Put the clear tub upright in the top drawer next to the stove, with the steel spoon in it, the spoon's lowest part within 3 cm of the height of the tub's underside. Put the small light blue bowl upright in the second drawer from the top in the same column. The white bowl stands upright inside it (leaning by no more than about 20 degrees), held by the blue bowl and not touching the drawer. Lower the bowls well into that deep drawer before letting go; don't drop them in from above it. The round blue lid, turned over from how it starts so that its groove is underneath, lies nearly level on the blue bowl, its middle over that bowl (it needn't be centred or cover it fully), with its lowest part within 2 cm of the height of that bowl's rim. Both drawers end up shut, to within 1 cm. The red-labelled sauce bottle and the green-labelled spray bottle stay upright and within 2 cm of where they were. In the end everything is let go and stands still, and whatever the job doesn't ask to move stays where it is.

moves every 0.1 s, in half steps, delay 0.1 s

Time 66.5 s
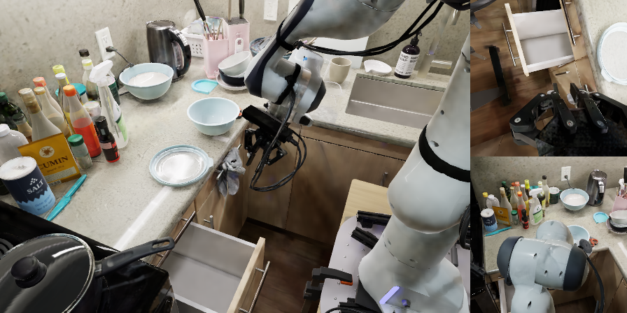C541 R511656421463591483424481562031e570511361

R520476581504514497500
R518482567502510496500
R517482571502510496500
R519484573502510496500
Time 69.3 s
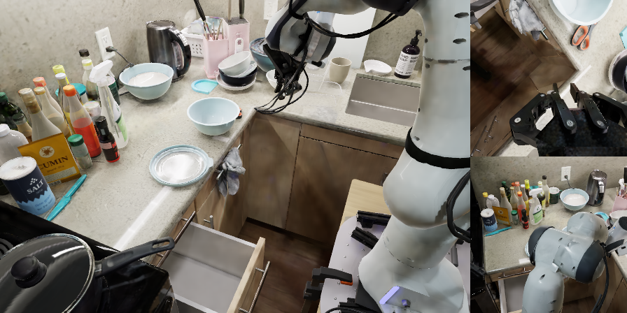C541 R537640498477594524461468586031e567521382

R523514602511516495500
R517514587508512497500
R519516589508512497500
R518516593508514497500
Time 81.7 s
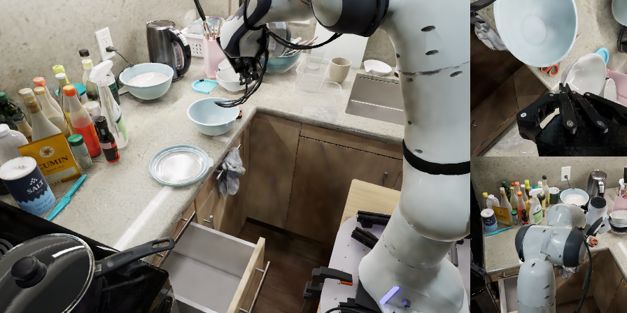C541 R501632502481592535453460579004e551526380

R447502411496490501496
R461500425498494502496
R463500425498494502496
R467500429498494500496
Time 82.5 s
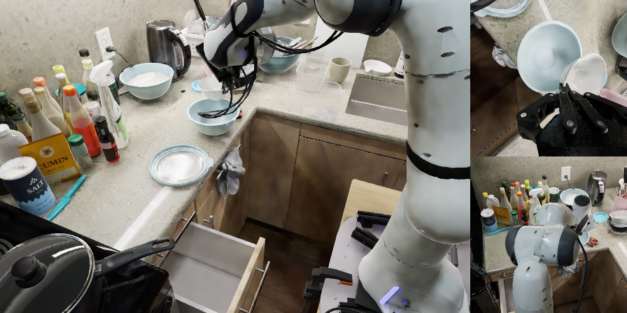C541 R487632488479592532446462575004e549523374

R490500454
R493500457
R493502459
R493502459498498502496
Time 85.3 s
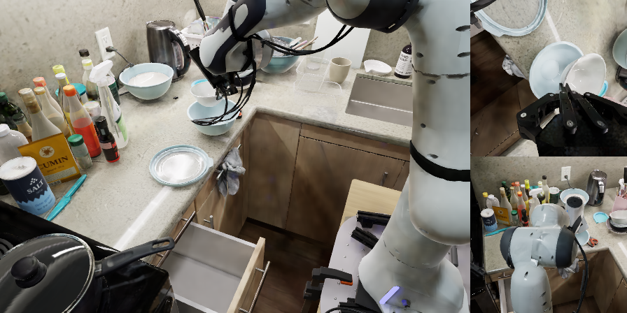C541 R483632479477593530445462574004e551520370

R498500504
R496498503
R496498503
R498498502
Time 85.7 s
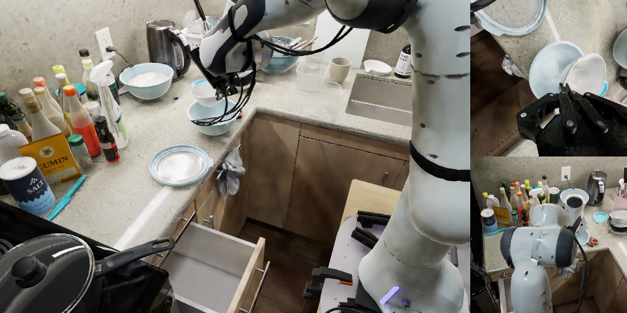C541 R483632479477593530445462574004e551521370

hold
hold
hold
R502522500
R504544499
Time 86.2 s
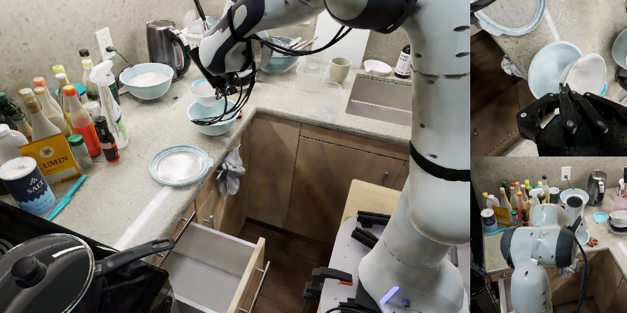C541 R483632479477593530445462574004e550521371

R504572499
R504592499
R502576498
R504566497
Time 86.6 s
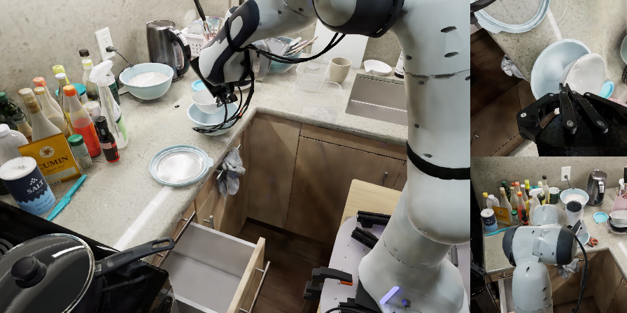C541 R484643480479593530445463575004e547524374

R502552496
R501542496
R501540496
R500540498
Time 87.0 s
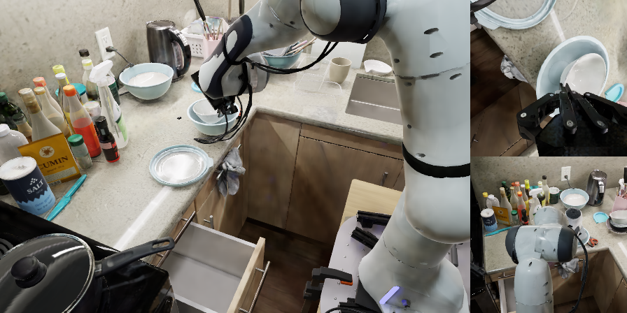C541 R484651480479593530445463575004e545528377

R500540498
R498528500
R498516500
R496504499502498502514
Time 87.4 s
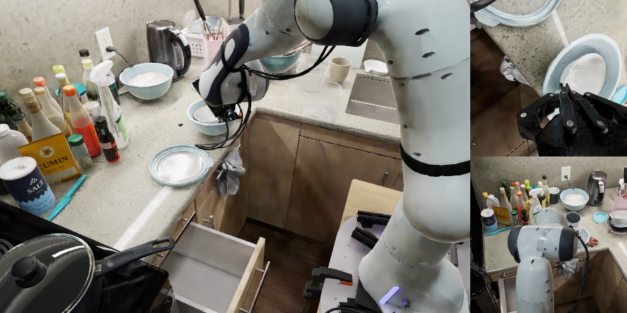C541 R484656480479593530445463575004e543530379

R498502498500498502514
R498502498500498502513
R501504496
R501504496
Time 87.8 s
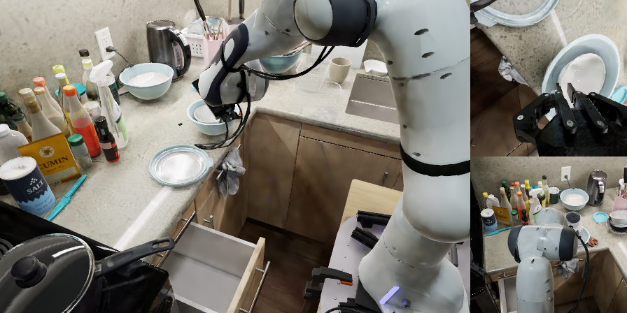C541 R484656480478593530445463575019e543530379

R501504496
R505488491
R510472485
R515452478500500500518
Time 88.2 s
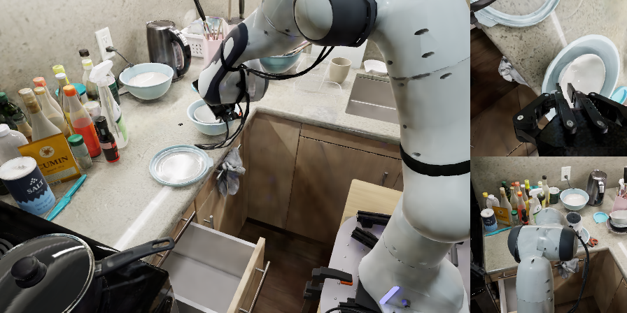C541 R484656480478593530445462574019e543530379

R522432469500500500518
R536436452502500500515
R544448441502500500506
R548464436
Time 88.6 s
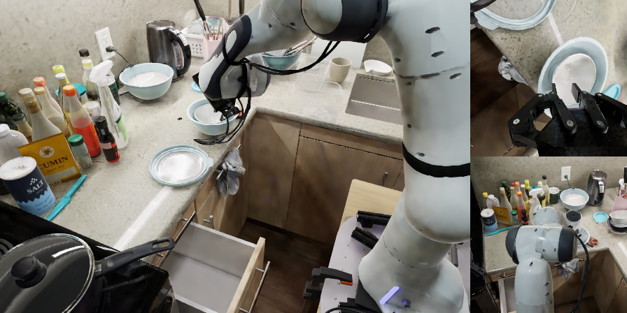C541 R484649479476592532445460574037e546527376

R548474442502500500500
R540482453
R536486458
R529486461
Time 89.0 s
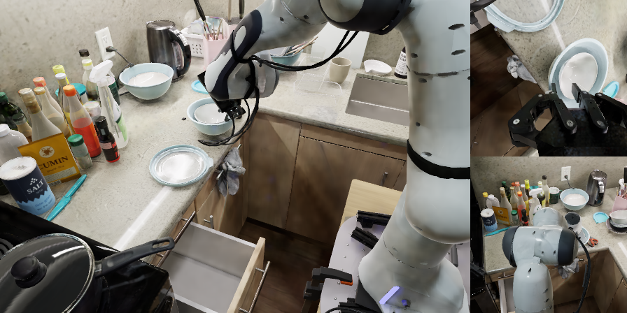C541 R489646473475591533446459573037e550522372

R527488463502500500500
R525486463
R527488463502498500500
R523488465
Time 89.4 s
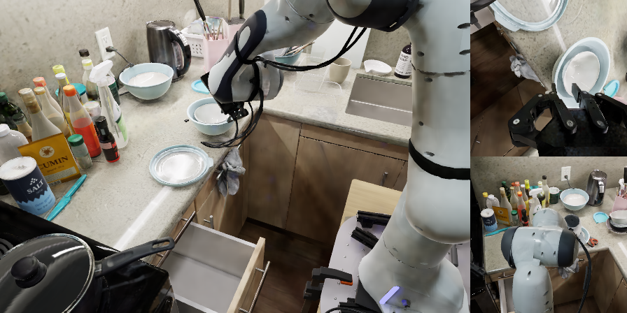C541 R490646471475591534446458573037e551521371

R520488468
R515488474
R511488475
R509490479
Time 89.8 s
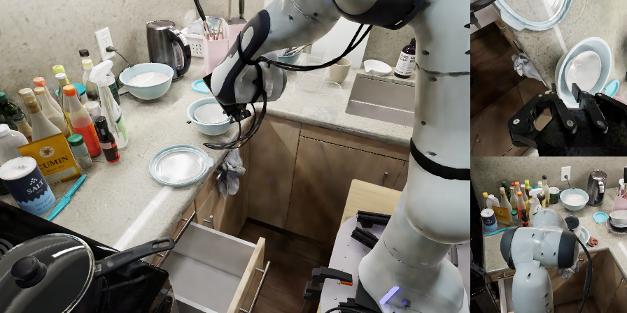C541 R492646470475591534446457573037e553520370

R509492479
R509492479
R508492481
R506492487
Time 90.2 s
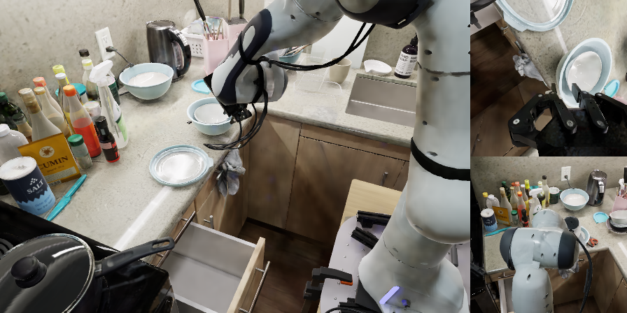C541 R492645468475591534446458573037e553519369

R505494493
R504498499
R504502502
R501504506
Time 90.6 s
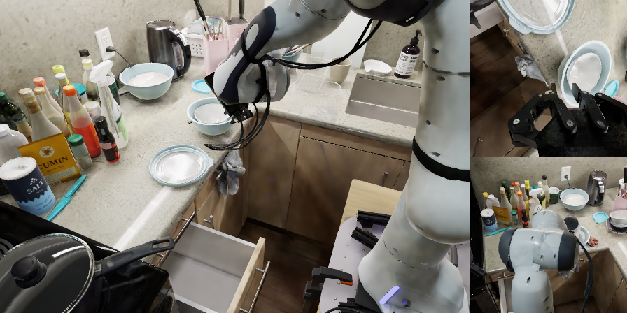C541 R493644466474591534446458573037e555518368

R501504506
R501502506
R499504506
R498504504
R498504504
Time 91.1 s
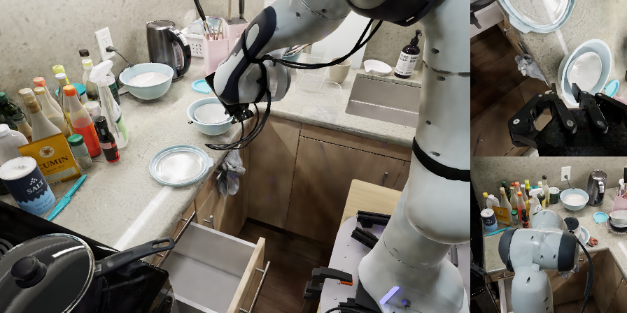C541 R493644467474591534446458573037e555518368

R498504504
R498504504
R498504504
R498502504
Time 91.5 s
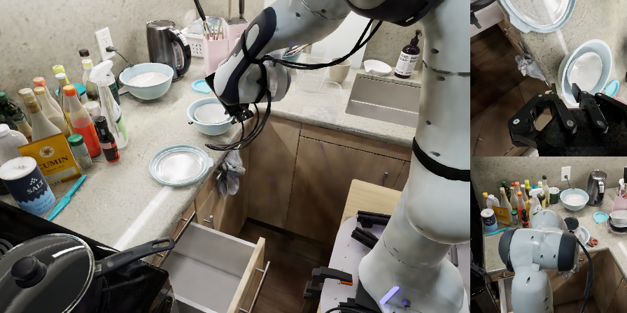C541 R493644467475591534445458572037e555518368

R497500506
R497498506
R495498505
R498500504
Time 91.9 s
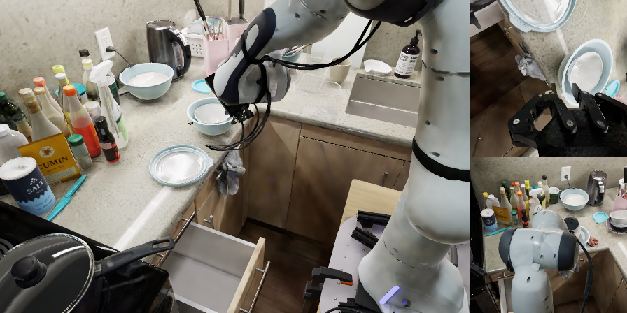C541 R493645467475591534445458572037e554518368

hold
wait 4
R491514507502500502500
R484530514
R479544520
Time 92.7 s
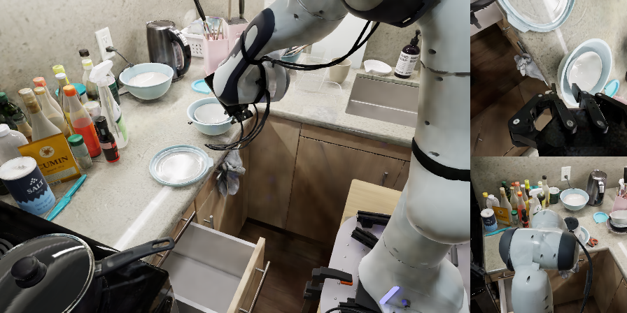C541 R493645468475590534446457572037e554519369

R479552522
R481554524
R483552526
R485536520
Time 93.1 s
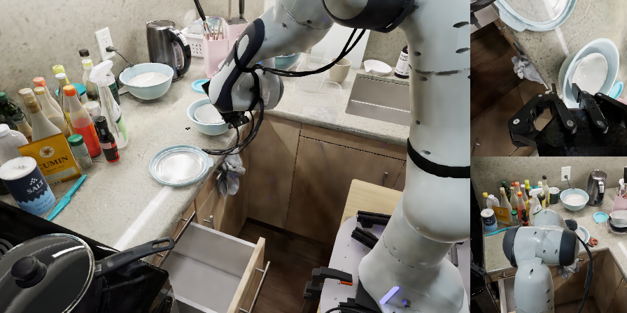C541 R490653470475590535446457573037e550523374

R490520515
R491506507
R494498503
R494496501500498502464
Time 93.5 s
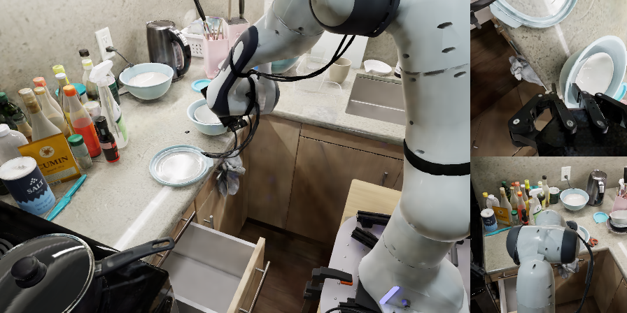C541 R490656472475590535446457573037e548526376

R496498499500498502464
R498498498500498502467
R498500498500498502476
R500500500500498500486
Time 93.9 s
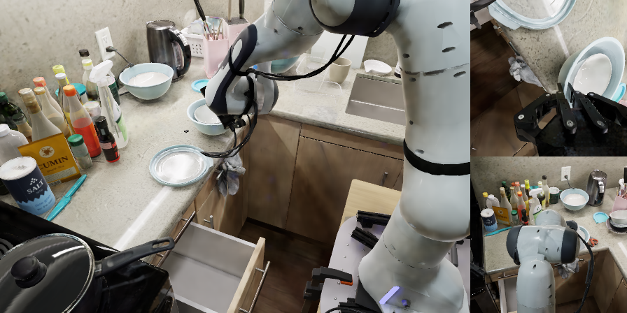C541 R489656472474590535447457573011e548526377

R502498500500500500493
R502482500500500500493
R502468500500500500493
R502446500
R502424500
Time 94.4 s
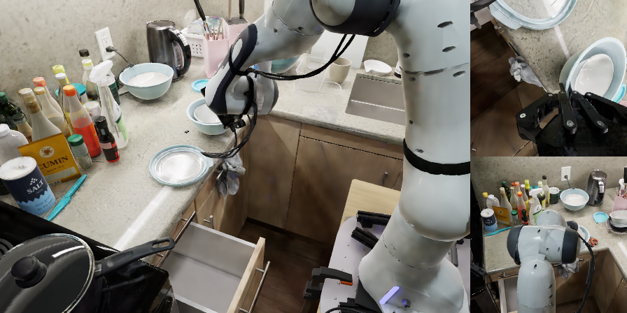C541 R489656472474590535446457572008e548525376

R499414496
R499414492
R500436488
R504458486
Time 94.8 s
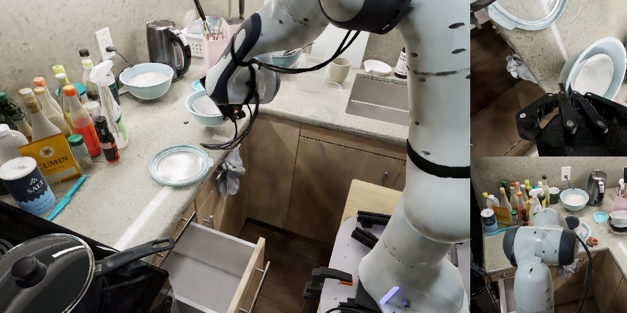C541 R488647473474590535445456571008e550523373

R508476487
R510484487
R510484487
R508484487
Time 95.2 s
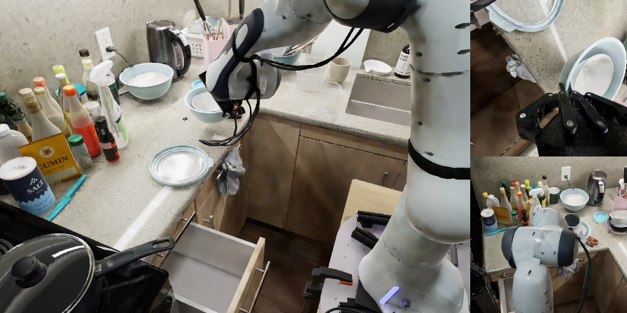C541 R488645473474590535445456572008e551521371

R505484489
R503490492
R502494496
hold
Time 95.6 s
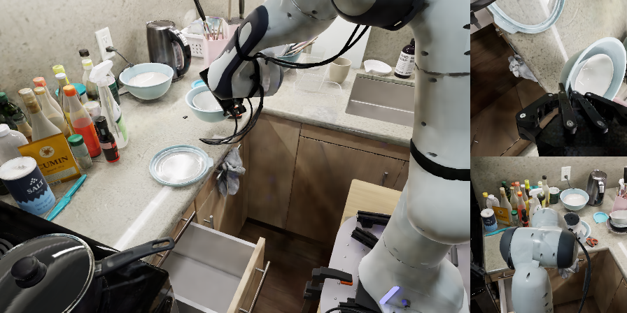C541 R489643472474590534446457572008e552520370

hold
R498504504
R498504504
R498504504
R515504490498502500493
R535502478494504497493
R559502461492506497493
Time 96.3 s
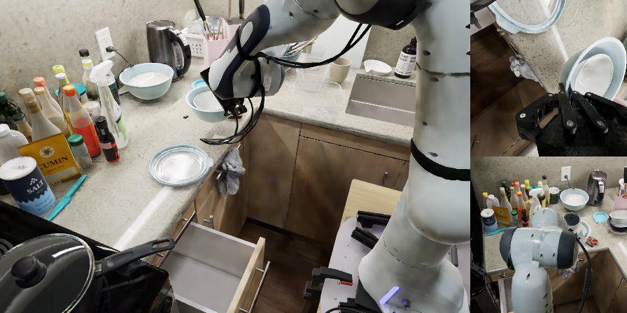C541 R490643471474591534446458573008e553519369

R575496449488508497493
R578490441488508497493
R581486436488508497493
R581486434488508498493
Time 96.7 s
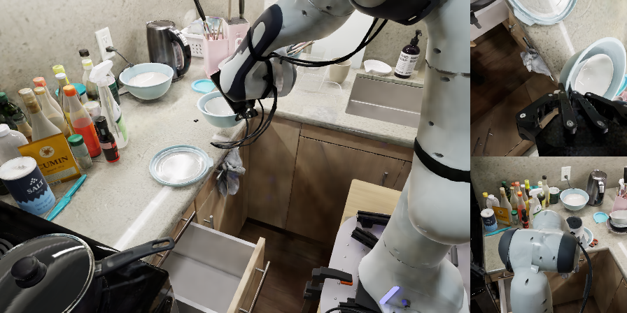C541 R500644466479593530448463577008e557516367

R581486430488508498493
R557488447490504499493
R557488447490504499493
R559488445490506499493
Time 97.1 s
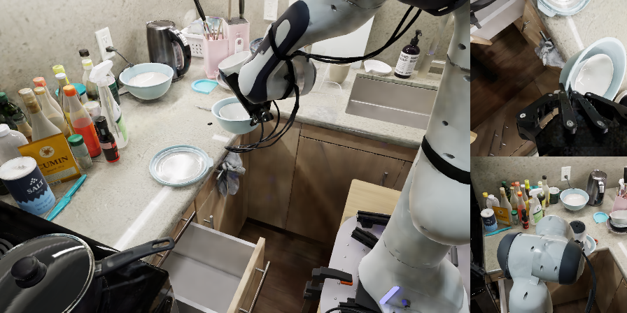C541 R512644458482595526450469581008e565512362

R570490440488506498493
R552490452492504501493
R551500450494504499493
R553512448495504495493
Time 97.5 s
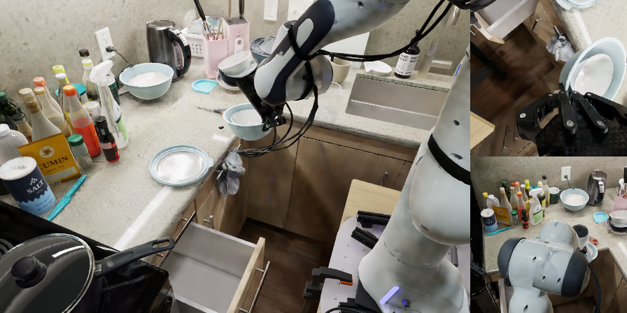C541 R521644451485597522452474584008e572510359

R560526443495506491493
R555544446497504492493
R544558451499502490493
R531568460501500490493
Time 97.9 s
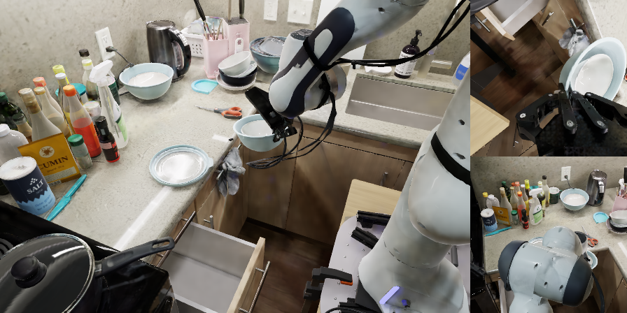C541 R530651441492598518452480586008e575509358

R516580470505500493493
R507590477505498493493
R498598482507496493493
R495574491505498495493
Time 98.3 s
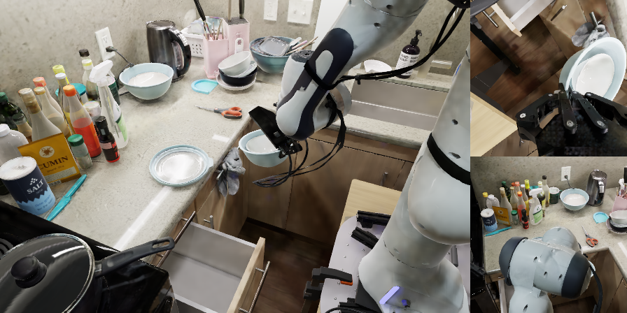C541 R533662435496598518450482585008e570511361

R490572485505496495493
R485572476504494497493
R478576465504492497493
R471572446504488499493
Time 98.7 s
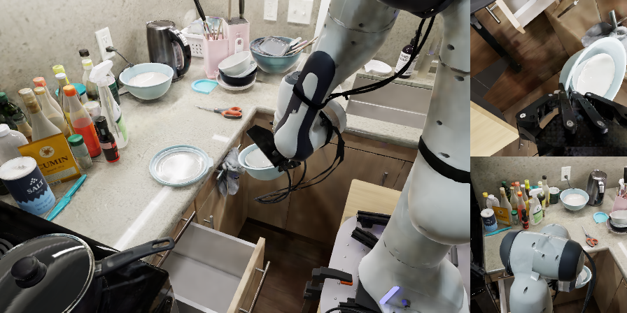C541 R532672430499598519446483583008e560515365

R466564435504486499493
R465556429504484501493
R461540423504482502493
R460528420501480504493
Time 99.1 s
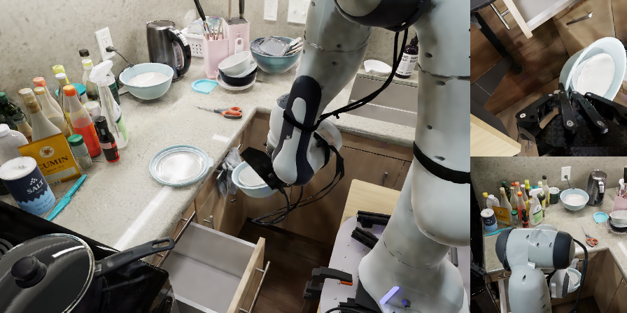C541 R528680421499598519440484578008e551519366

R460518418501480506493
R471510446501486506493
R473508444501486506493
R471508440501484506493
